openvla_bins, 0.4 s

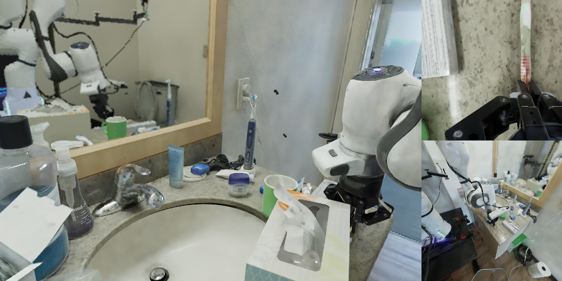R 310 185 615, 14 85 51, 72 27 -64, 7. Camera 386, 4 -94 -33

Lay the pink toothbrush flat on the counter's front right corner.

128 128 128 128 128 128 0
